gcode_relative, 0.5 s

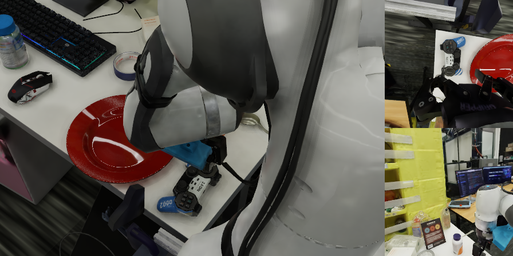R 241 294 85, 1 1 -100, -8 100 1, 88. Camera -229 -17 875, 53 35 -77, 56 -83 1

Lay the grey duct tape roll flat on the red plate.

G91 G1 X45.1 Y40.4 Z16.2 A0.2 B0.1 C0.9 S87.1
